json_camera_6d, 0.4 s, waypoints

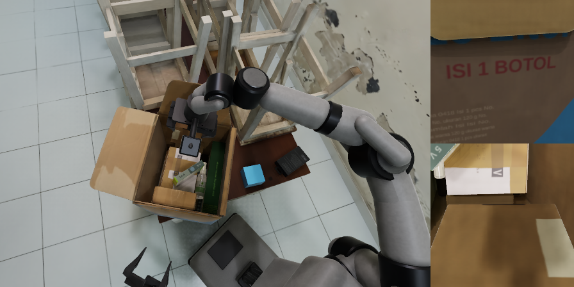R -72 -34 604, -28 41 87, -95 -21 -21, 75. L -186 363 703, 44 -85 28, 90 43 -9, 89. Base. Camera 1068, 9 -38 -92
{"right": {"position": [-0.072, -0.034, 0.604], "rotation": [-0.099, 0.886, -0.453, -0.954, -0.214, -0.209], "gripper": 0.075}, "left": {"position": [-0.186, 0.363, 0.703], "rotation": [0.045, -0.292, -0.955, 0.898, 0.430, -0.089], "gripper": 0.089}, "base": [0.000, 0.000, 0.000]}

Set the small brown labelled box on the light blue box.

{"right": {"position": [0.002, -0.012, 0.549], "rotation": [0.067, 0.661, -0.748, -0.925, -0.239, -0.295], "gripper": 0.064}, "left": {"position": [-0.186, 0.363, 0.703], "rotation": [0.046, -0.293, -0.955, 0.898, 0.430, -0.089], "gripper": 0.089}, "base": [0.000, 0.000, 0.000]}
